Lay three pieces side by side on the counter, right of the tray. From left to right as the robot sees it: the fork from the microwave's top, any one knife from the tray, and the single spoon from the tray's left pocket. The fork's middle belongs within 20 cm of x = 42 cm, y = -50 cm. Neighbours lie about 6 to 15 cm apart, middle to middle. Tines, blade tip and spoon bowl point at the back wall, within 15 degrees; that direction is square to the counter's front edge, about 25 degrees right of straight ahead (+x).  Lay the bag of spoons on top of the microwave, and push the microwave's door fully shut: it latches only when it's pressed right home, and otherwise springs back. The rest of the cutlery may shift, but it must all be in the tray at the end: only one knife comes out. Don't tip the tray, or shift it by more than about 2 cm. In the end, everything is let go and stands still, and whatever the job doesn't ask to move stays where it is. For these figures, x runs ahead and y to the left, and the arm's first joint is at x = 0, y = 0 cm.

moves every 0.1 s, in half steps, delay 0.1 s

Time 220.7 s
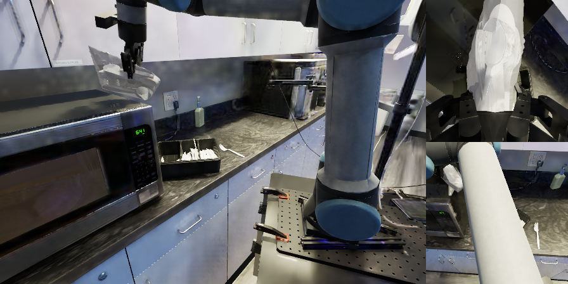C524 R433516417480596520489478597044

R433496415471428474490
R447498417472434480490
R459500421473444484490
R470500433477452487490
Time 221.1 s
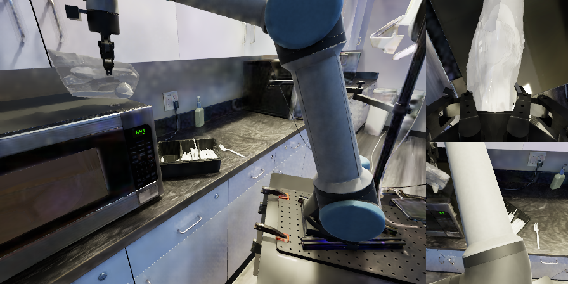C524 R423515403489599498451497587044

R480502448482464491490
R488504467487478494490
R494506484493492497490
R497504495
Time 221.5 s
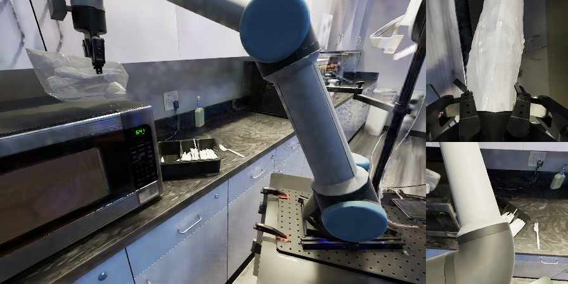C524 R420514395496599486435508575044

R499504498
R499504498
R499506498
R499504498
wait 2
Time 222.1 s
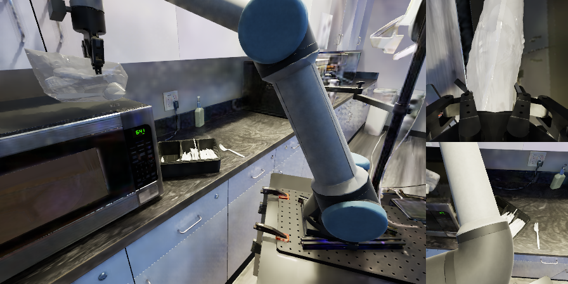C524 R420515395496599485434509575044

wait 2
R500514500
R500524500
R500530500
R500524500
R502518499
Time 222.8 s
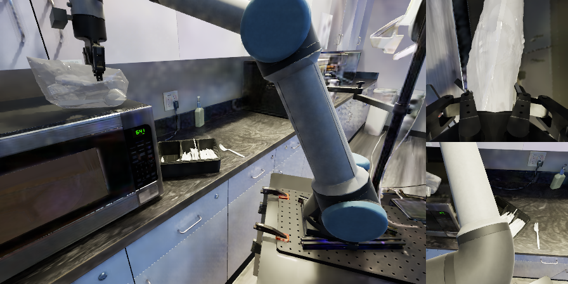C524 R420520395497599485435509575044

R502512499
R502504499
R502504499
R502504499500500500540
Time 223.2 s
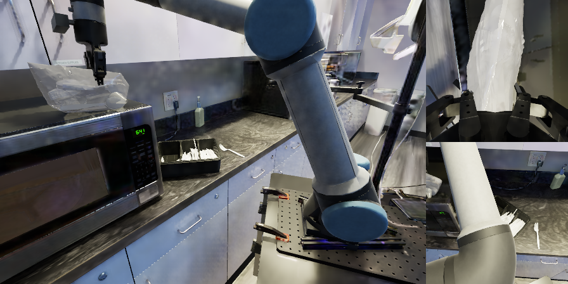C524 R419521395496599485434509575044

R502504499500500500540
R502504499500500500540
R502502499500500500533
R502500499500500500522
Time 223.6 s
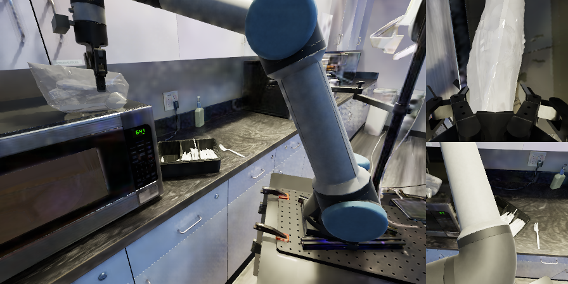C524 R420522395496599485434509575069

R501498502500500500510
R501496502
hold
hold
